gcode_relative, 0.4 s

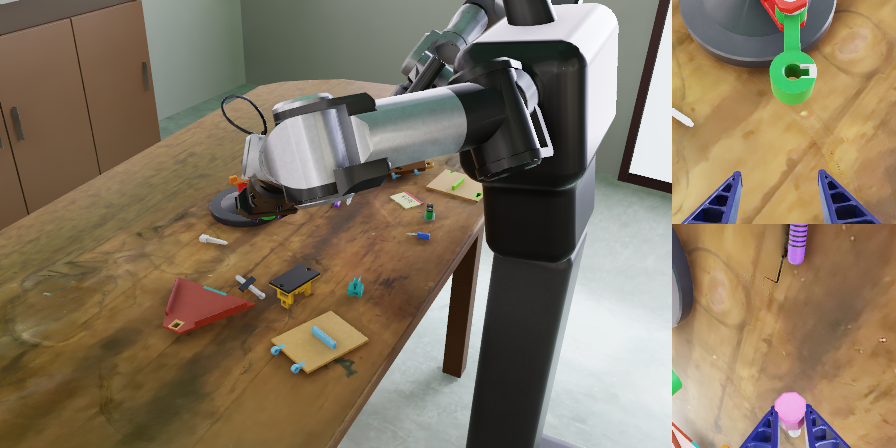R 350 -60 84, 43 38 -82, -77 -33 -55, 15. L 436 147 94, 47 -53 -71, -75 -66 0, 43. Camera -241 1130 788, 40 -76 -51, -88 -47 0

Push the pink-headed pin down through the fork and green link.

T1 G91 G1 X27.4 Y14.3 Z9.9 A-7.3 B-9.8 C11.9 S0.0
T2 G91 G1 X0.0 Y0.0 Z0.0 A0.0 B0.0 C0.0 S43.6
